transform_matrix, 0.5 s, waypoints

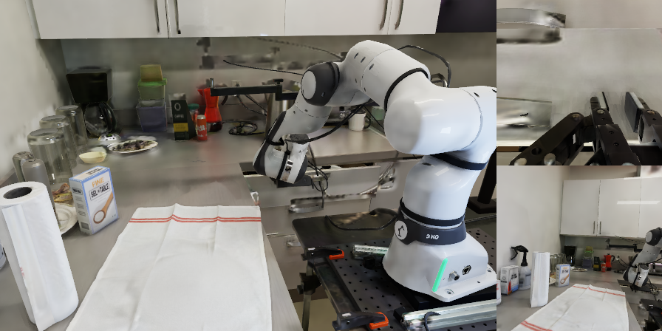R 753 96 127, 60 0 -80, 1 100 1, 24. Camera -520 463 795, 90 -16 -41, -18 -98 0
matrix: -0.803 0.012 0.596 0.753 0.014 1.000 -0.001 0.096 -0.596 0.007 -0.803 0.127; gripper: 0.024

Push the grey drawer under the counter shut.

matrix: -0.777 0.012 0.629 0.780 0.009 1.000 -0.008 0.093 -0.629 -0.001 -0.778 0.114
